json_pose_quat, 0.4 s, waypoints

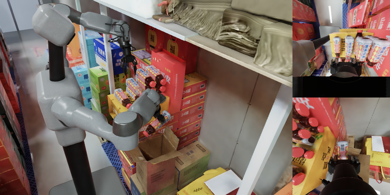R 512 -149 561, 37 34 -86, 29 -92 -24, 56. L 431 101 787, -2 -36 -93, 99 9 -5, 66. Camera -7 -1054 1428, 36 75 -55, 90 -43 0
{"right": {"position": [0.512, -0.149, 0.561], "rotation": [0.153, -0.957, -0.119, -0.215], "gripper": 0.056}, "left": {"position": [0.431, 0.101, 0.787], "rotation": [0.116, 0.659, 0.730, -0.141], "gripper": 0.066}}

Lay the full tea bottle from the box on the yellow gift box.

{"right": {"position": [0.519, -0.135, 0.648], "rotation": [0.286, -0.862, -0.225, -0.354], "gripper": 0.036}, "left": {"position": [0.431, 0.101, 0.786], "rotation": [0.117, 0.659, 0.730, -0.141]}}
